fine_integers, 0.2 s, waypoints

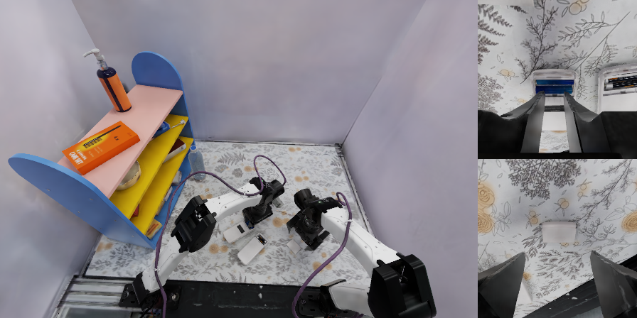R 199 -227 65, 9 -12 -99, -76 -65 1, 74. L 269 -37 32, 2 -2 -100, -83 -56 -1, 21. Camera -75 8 859, 64 1 -77, 4 -100 1
19910,-22701,6461,27838,-12835,2101,7382,26886,-3741,3162,27651,-14787,478,2136

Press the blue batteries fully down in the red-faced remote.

19933,-22679,6494,27846,-12864,2104,7435,26835,-3712,1910,27759,-14848,144,2050
